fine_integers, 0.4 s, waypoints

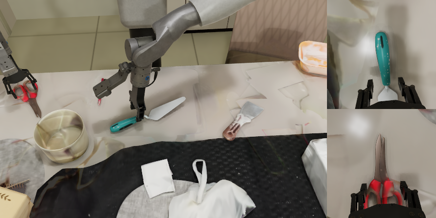R 262 -443 53, 28 18 -94, 55 -84 0, 64. L 395 -42 58, 5 -16 -99, -95 -33 0, 50. Camera 965 24 771, -63 3 -78, 6 100 -1
26219,-44348,5262,-28793,-8554,-4995,6401,39547,-4221,5832,24692,-17595,2113,4992

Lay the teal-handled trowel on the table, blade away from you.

26220,-44345,5273,-28790,-8553,-5011,6369,39543,-5289,1553,25134,-17009,2087,5037
